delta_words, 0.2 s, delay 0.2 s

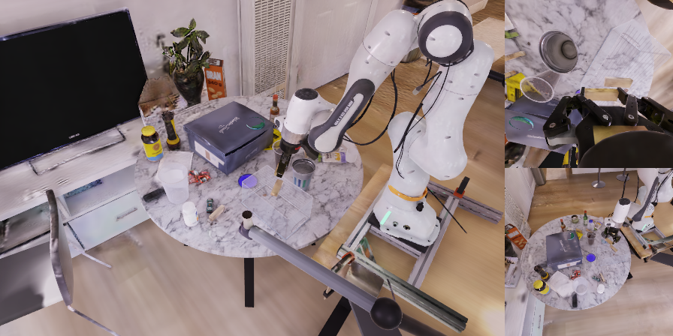R 111 895 900, -16 99 4, -32 -1 -95, 75. Camera 1074, 0 70 71, 100 0 0

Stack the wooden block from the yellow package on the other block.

R left 14 up 5 near 42 tipaway 1 cw 3 tipleft 2 close 40
